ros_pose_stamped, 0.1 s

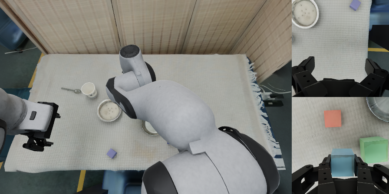R 607 7 101, 2 -1 -100, -98 22 -2, 33. L 332 256 319, 2 -1 -100, -100 -2 -2, 85. Camera 240 -74 858, 40 3 -91, 7 -100 0
right_pose: {position: {x: 0.6067, y: 0.0072, z: 0.1012}, orientation: {x: -0.626, y: 0.780, z: -0.011, w: 0.005}}
right_gripper: {position: 0.0328}
left_pose: {position: {x: 0.3316, y: 0.2556, z: 0.3185}, orientation: {x: -0.715, y: 0.699, z: -0.012, w: 0.002}}
left_gripper: {position: 0.0850}

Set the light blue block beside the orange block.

right_pose: {position: {x: 0.6452, y: 0.0065, z: 0.0645}, orientation: {x: -0.637, y: 0.771, z: -0.001, w: -0.001}}
right_gripper: {position: 0.0000}
